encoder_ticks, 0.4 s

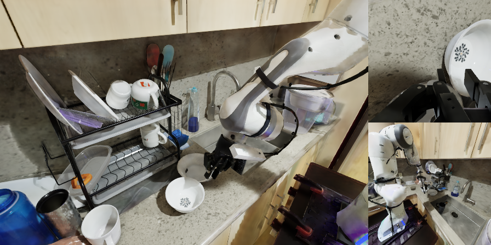R joints 18 6 4 -146 65 161 -13, 458 187 116, 18 40 -90, 41 80 44, 30. Camera 221 601 633, 57 -64 -52, -76 -65 -2
2249,2114,2090,381,2790,3881,1896,30

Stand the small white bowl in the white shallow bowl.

2251,2117,2090,388,2809,3887,1878,30
